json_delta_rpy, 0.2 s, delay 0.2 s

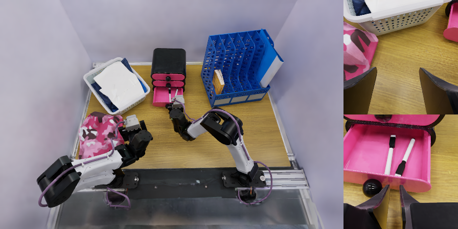R 401 24 45, 97 13 -20, 13 -99 -2, 15. L 248 230 103, 93 27 -24, 29 -96 4, 68. Camera -170 42 962, 49 0 -87, -1 -100 0

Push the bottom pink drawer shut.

{"right": {"position": {"x": 24.9, "y": -1.8, "z": -0.6}, "rotation": {"roll": 0.2, "pitch": 0.0, "yaw": -0.5}, "grip": 0.17}}
